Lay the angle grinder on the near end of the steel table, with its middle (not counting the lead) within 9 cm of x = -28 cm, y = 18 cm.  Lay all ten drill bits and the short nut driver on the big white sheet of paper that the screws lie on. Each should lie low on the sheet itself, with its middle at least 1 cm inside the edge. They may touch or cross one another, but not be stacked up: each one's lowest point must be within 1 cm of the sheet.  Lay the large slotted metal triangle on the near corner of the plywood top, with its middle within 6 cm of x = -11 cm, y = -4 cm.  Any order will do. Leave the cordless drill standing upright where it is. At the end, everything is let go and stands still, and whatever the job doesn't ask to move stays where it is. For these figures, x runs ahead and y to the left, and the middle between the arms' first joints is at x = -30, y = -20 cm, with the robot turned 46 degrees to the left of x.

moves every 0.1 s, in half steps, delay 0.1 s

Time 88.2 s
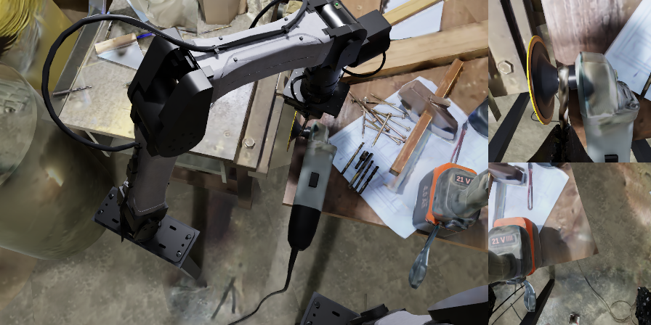C568 R622629287519590539588503452094 L534672343501600501590500456005

L567514463496510506496
L566520466496510506496
L564524466498510505496
L562528465498512505496
L560530466497512503496
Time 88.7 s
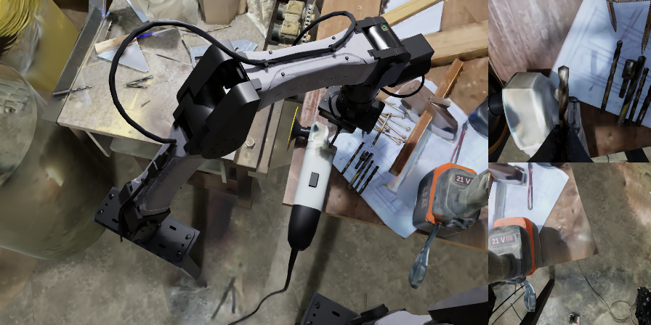C568 R622629287519590539588503452094 L550679339500600501585500447005

L560532468497512503496
L551532471497512503496
L535522475498510505496
L517522478496506506496
L507520480495504504496
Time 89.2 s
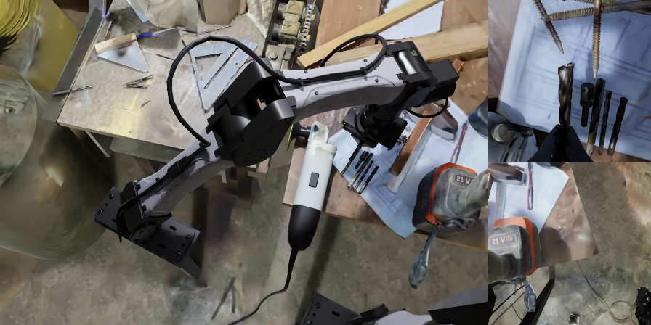C568 R622629287519590539588503452094 L562687336500600501582500442005

L502522482497504503496
L504522483
L502526484
L502526484
L502526484
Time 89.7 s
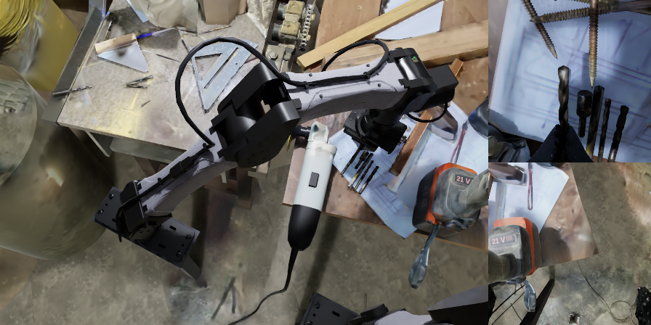C568 R622629287519590539588503452094 L562691336500600500581501442005

L502526484
L504524483
L502522484
L502516484
L502510484
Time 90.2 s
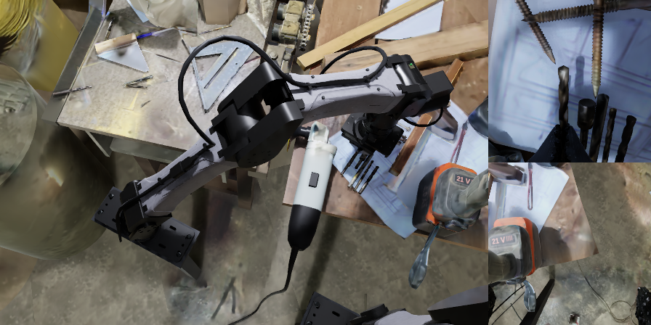C568 R622629287519590539588503452094 L562694336500600500581501442005

L500510483
L500508483497502503496
L500508483497502503496
L499506486
L498504490
